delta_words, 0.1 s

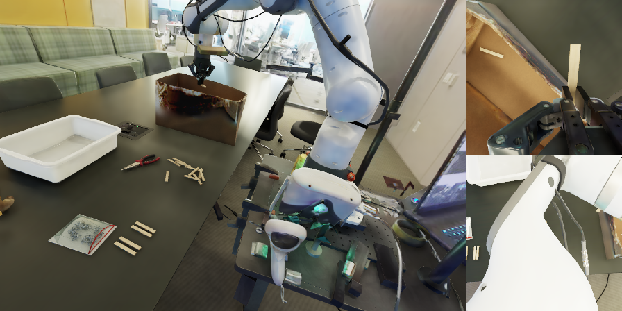R -115 285 1134, 1 100 2, -85 2 -53, 9. Camera 599, 8 51 86, 99 -16 0

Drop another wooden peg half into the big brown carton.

R down 2 away 41 tipnear 1 ccw 3 tipleft 1 close 9
